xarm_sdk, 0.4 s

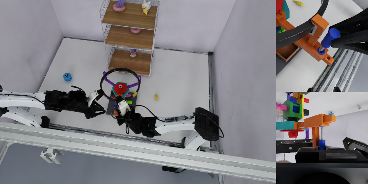R 123 0 227, 66 71 -26, -73 68 2, 13. L 95 69 218, 28 -74 -62, -77 -55 32, 22. Camera -390 -180 1202, 53 7 -84, 15 -99 1
right.set_servo_cartesian([122.9, -0.3, 227.4, 176.4, 74.7, -136.5])
right.set_gripper_position(112)
left.set_servo_cartesian([95.2, 68.6, 217.8, 152.8, -46.0, -33.9])
left.set_gripper_position(191)

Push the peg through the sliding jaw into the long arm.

right.set_servo_cartesian([122.1, -2.7, 218.4, 181.3, 73.7, -131.3])
right.set_gripper_position(0)
left.set_servo_cartesian([95.2, 68.5, 218.0, 152.8, -46.1, -33.9])
left.set_gripper_position(194)
